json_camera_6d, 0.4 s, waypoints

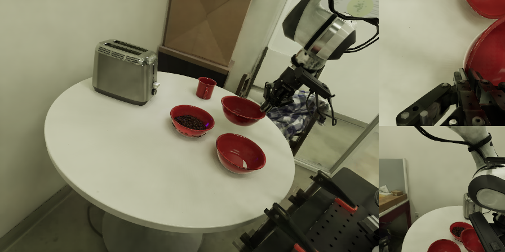R 271 -60 746, -53 72 44, -84 -42 -34, 8. Camera 433, 23 -80 -55
{"arm": {"position": [0.271, -0.060, 0.746], "rotation": [0.061, 0.549, -0.834, -0.845, -0.417, -0.336], "gripper": 0.008}}

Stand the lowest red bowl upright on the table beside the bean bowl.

{"arm": {"position": [0.121, -0.045, 0.651], "rotation": [0.132, 0.580, -0.804, -0.840, -0.365, -0.402], "gripper": 0.000}}
